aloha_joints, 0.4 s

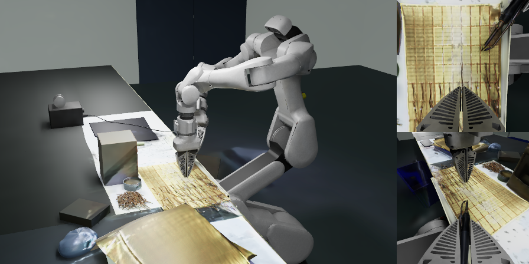R joints -86 -63 -1 -148 47 -57 20, 357 -51 69, 32 63 -71, 88 -47 -1, 21. L joints -22 45 105 -115 -36 66 -48, 456 128 43, 1 -5 -100, -100 -2 -1, 3. Camera 975 1683 816, -32 -88 -34, -94 35 0
[-0.387, 0.778, 1.829, -2.000, -0.626, 1.156, -0.842, 0.02, -1.499, -1.092, -0.019, -2.587, 0.820, -0.989, 0.344, 0.18]

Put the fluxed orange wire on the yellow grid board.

[-0.345, 0.789, 1.824, -2.026, -0.630, 1.169, -0.796, 0.00, -1.405, -1.075, -0.130, -2.540, 0.781, -0.976, 0.338, 0.00]
